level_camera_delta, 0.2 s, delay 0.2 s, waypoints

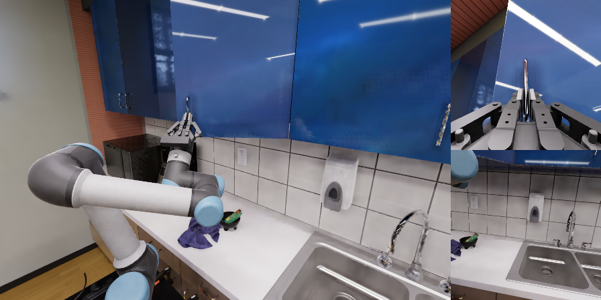R -140 103 811, 8 -71 70, 99 1 -11, 8. Camera 751, 0 27 96, 100 0 0

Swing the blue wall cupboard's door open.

R499500465499489499492
